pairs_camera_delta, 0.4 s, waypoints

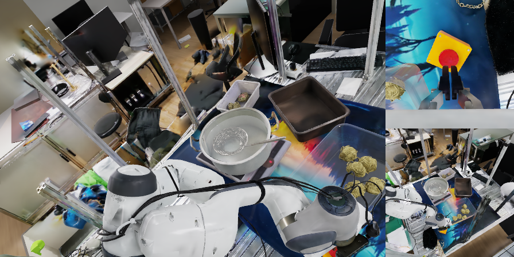R 428 354 722, 38 64 67, -84 54 -4, 0. Camera 1006, -38 -65 -66

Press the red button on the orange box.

position x=+2 y=+2 z=+0 rotation rx=-0.5 ry=+0.2 rz=+0.2
